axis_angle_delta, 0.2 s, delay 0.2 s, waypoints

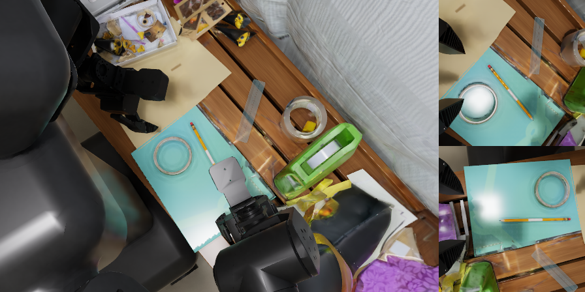R 221 -193 177, 2 24 -97, 100 -9 0, 57. L 188 80 148, 30 -29 -91, -71 -71 0, 58. Camera 156 -214 1119, 11 16 -98, 83 -55 0

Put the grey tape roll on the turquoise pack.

done
